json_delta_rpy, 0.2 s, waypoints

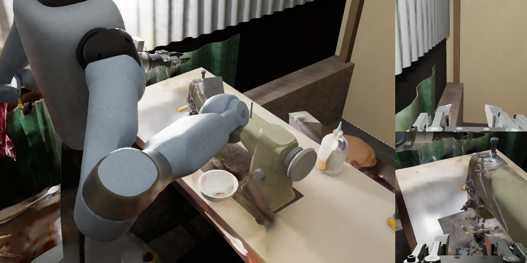R 252 -161 206, 33 73 -60, 91 -41 1, 43. L 513 286 134, 98 7 -21, 7 -100 0, 42. Camera -339 -950 909, 48 64 -60, 80 -59 0

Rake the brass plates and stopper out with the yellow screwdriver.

{"right": {"position": {"x": -2.9, "y": 114.0, "z": -40.0}, "rotation": {"roll": -0.5, "pitch": 0.3, "yaw": 6.0}, "grip": 0.41}, "left": {"position": {"x": 0.6, "y": -0.2, "z": 0.2}, "rotation": {"roll": 0.0, "pitch": 0.7, "yaw": -0.4}, "grip": 0.41}}
